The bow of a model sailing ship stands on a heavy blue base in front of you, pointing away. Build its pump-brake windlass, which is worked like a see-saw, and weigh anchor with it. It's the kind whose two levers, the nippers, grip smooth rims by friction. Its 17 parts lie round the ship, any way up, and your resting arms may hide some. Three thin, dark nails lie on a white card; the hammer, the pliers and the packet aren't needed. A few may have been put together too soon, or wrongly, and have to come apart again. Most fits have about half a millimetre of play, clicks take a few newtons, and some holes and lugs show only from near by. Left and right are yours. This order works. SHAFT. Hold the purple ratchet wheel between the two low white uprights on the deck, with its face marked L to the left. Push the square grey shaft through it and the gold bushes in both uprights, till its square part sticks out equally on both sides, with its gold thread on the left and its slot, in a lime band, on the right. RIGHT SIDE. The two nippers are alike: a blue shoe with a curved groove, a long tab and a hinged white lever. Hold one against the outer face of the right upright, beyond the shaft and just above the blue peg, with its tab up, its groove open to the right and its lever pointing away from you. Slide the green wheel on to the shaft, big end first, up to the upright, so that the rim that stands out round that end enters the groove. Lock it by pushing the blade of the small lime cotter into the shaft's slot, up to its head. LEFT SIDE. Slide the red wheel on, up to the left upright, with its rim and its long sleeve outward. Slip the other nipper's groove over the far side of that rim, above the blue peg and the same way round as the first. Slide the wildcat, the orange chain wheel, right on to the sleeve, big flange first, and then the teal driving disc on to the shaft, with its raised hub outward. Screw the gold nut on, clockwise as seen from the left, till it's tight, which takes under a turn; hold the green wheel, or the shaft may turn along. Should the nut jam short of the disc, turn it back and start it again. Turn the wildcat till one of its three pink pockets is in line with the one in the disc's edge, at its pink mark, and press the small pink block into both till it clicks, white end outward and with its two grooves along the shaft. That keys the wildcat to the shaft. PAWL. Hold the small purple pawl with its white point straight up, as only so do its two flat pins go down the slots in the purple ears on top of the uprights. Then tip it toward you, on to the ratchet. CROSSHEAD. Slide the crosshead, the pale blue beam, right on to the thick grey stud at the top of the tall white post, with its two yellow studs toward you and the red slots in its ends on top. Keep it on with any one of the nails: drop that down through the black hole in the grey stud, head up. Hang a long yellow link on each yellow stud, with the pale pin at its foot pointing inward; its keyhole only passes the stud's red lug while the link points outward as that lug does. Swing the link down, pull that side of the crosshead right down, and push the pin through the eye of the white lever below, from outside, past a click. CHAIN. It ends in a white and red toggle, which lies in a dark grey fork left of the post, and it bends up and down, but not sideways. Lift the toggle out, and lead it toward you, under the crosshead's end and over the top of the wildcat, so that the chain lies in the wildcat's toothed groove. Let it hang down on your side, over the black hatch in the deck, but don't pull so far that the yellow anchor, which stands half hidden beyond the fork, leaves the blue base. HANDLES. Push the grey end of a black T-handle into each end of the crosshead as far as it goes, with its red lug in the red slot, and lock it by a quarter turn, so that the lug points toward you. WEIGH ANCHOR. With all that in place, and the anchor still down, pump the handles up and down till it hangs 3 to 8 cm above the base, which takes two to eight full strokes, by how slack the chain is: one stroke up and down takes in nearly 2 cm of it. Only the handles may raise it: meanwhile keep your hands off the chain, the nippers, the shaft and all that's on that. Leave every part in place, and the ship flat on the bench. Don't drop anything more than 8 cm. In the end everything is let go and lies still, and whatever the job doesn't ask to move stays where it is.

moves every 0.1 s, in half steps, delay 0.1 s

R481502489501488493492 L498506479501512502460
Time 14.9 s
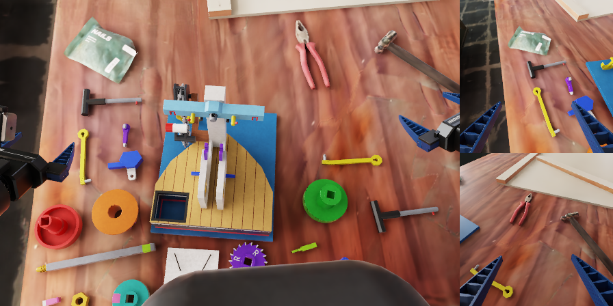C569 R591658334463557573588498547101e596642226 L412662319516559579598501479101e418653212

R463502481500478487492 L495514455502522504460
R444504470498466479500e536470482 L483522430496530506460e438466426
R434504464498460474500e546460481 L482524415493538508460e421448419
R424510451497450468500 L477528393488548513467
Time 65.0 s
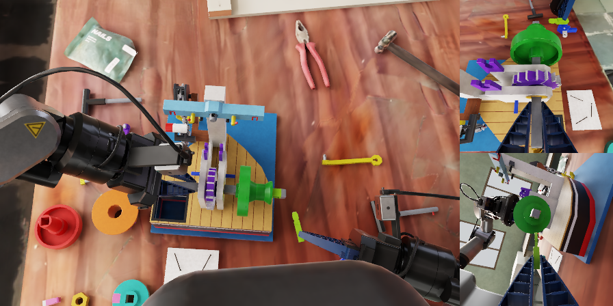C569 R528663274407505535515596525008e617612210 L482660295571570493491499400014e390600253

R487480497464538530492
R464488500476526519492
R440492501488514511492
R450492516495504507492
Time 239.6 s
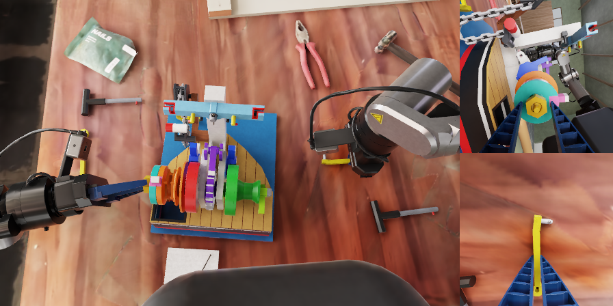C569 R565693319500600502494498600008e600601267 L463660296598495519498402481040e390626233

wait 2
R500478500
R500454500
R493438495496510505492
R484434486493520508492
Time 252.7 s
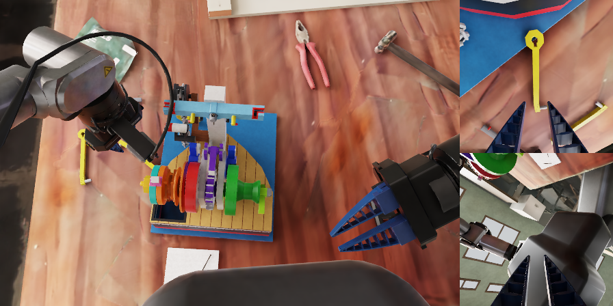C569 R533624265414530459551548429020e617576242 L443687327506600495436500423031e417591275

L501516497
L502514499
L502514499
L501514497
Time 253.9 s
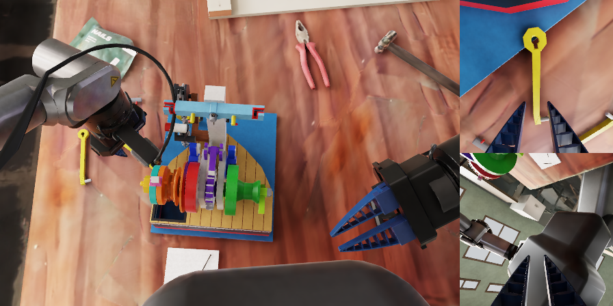C569 R533624265414529459551548429020e617576242 L444693327506600495436500423031e418594275

L500502500502502499469
L499502498500500500483
L499500498500500500492
L499500498500500500492
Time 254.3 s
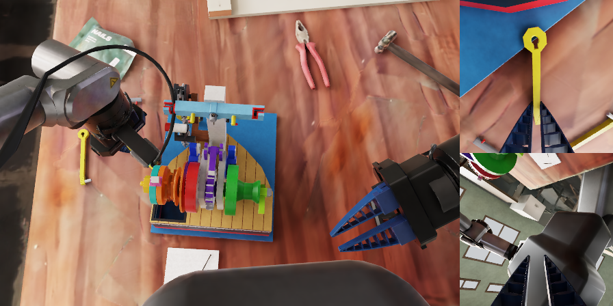C569 R533624265414529459551548429020e617576242 L444693327506600496436501423009e418594275

L499500498500500500492
L500500500
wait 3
R489502501512494505500 L500476500
R479504502525490510500 L500452500
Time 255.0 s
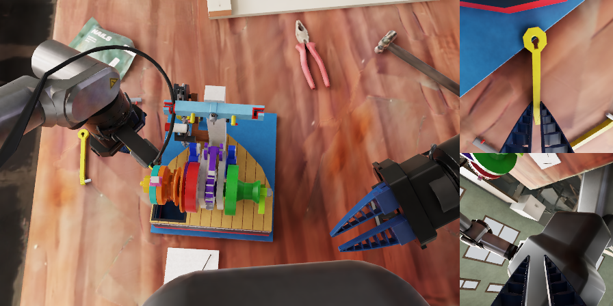C569 R532624265414530459551550430020e617576242 L443692326506600496436500423009e417593275

R467506501536484513500 L497422499498490492492
R461506502542480517500 L498410492495482485492
R455504505549472522500 L489404479488462477492
R454506506555468524500 L488404463483446471492
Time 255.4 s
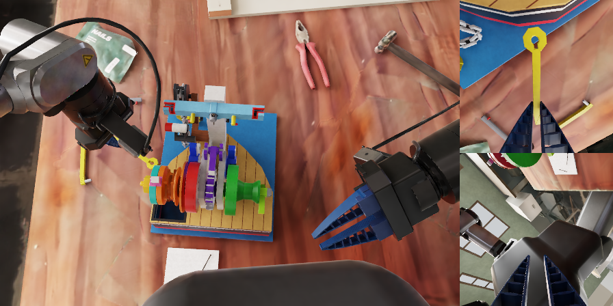C569 R526626265416532456551572453020e615579246 L442678324514599492445501417009e411586271

R450504507559466528500 L499412449480436470492
R450504507562462529500 L520418438476434470492
R451504509562462529500 L532428417470438468492
R450502512562462529500 L532436401466440468492
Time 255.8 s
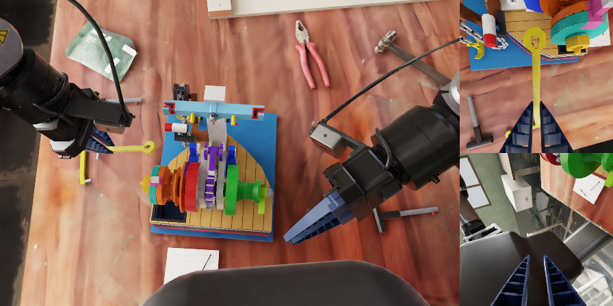C569 R517627266422536449540591503020e611585255 L444660312540591489489492401009e397579261

R452502511560460530500 L538442393461444468492
R452502511560460530500e465534545 L543444395460448466492e441494411
R452502511560460530500 L548460404462454470492e453500421
R452502511560460530500 L550476412462458474492
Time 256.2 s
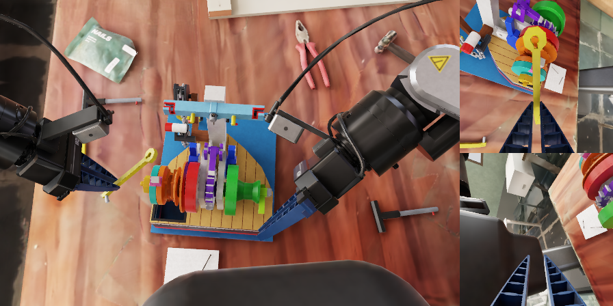C569 R507629268429544446512584552020e604590264 L453649290565575487524463410009e385575244

R452502511560460530500 L537488418470470481492
R452500511560458530500 L519494423480480488492
R451500514560458530500 L506496432491490496492
R451500514558458531500 L499498440
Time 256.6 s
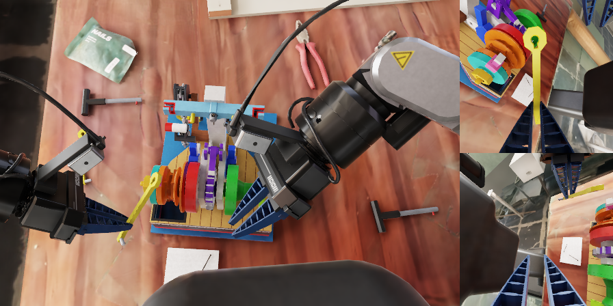C569 R498630271435553446475552582020e597594271 L459646274576564488536444425009e380574232

R453500513557458529500 L497500468
R453500513559458528500 L498500492
R451500514559456528500
R450500512557456529500
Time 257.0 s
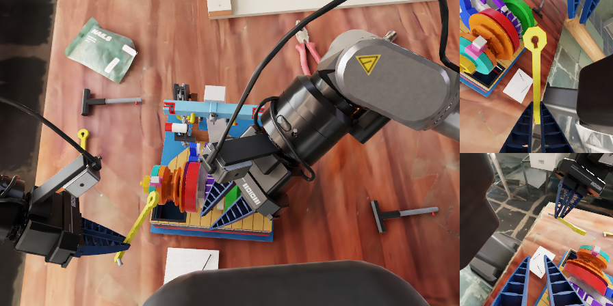C569 R489631274438562452442506581020e589596277 L459646268576564488536443426009e379571226

R450500512555456528500
R451498514555458528500
R455498514551462526500e471494514
R459498512546464524500e475492513
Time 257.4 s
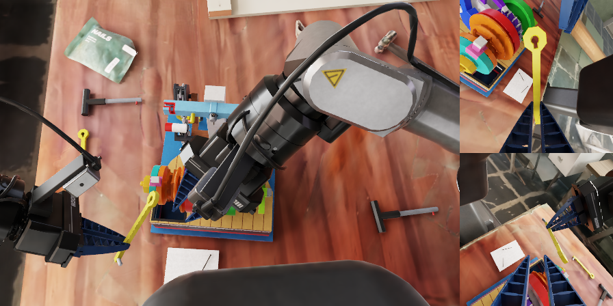C569 R479632277439568459423463552020e581598280 L459646268576564488536444426009e379571226

R464500509540468518500
R468500507535474516500
R472498507530478514500
R476498506524480512500
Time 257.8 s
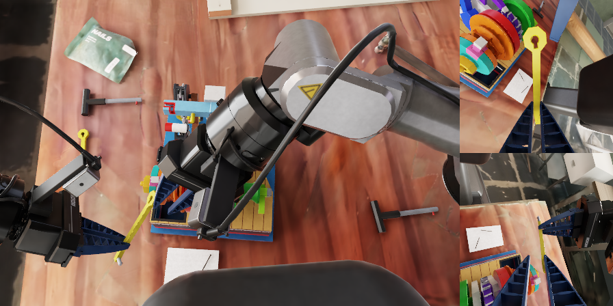C569 R473633279438571466421442521020e577597282 L459646268576564488536444426009e379571226

R484498504513488507500
R493496504
R498496501
hold
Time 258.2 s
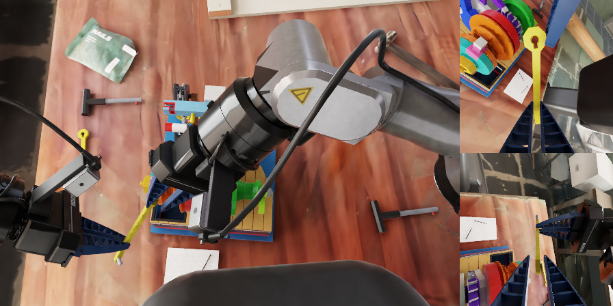C569 R470633280438571467423437510020e575598283 L459646268576564488536444426009e379571226

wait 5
R490510498502500504500
R481520494503500505500
R489518492
R492516493
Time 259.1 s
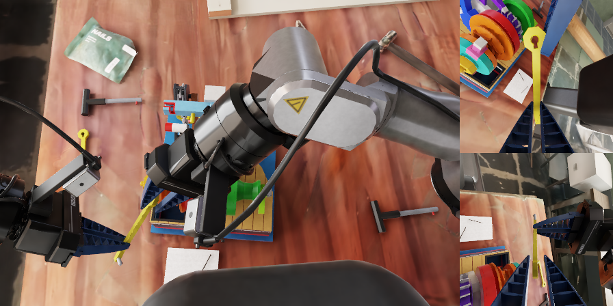C569 R468634279436570468424435509020e575600283 L459646268576564488536444426009e379571226

R488516495501500502500
R490514494
R493512495
R493512495
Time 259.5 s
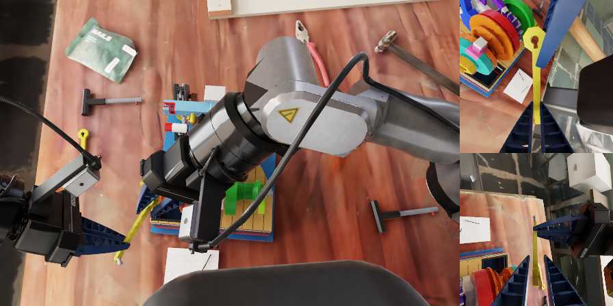C569 R466636278435569468425434509020e574601283 L459646268576564488536444426009e379571226

R493512495
R493512495
R494512496
R494512496
